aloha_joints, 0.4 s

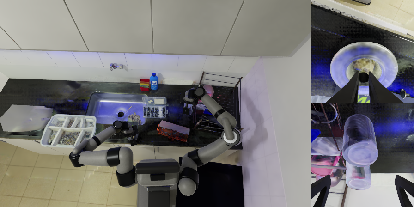R joints 38 138 72 -106 8 -43 -71, 481 -232 227, 25 -16 -95, 26 96 -10, 89. L joints -36 74 -56 -126 -46 -30 -67, 317 188 29, 0 1 -100, -24 97 1, 13. Camera -92 -3 1282, 47 0 -88, -4 -100 -2
[-0.626, 1.286, -0.977, -2.205, -0.801, -0.524, -1.165, 0.15, 0.661, 2.405, 1.256, -1.855, 0.140, -0.754, -1.236, 0.99]

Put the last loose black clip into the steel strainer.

[-0.621, 1.285, -0.979, -2.205, -0.806, -0.522, -1.154, 0.31, 0.661, 2.405, 1.256, -1.855, 0.140, -0.754, -1.236, 0.99]
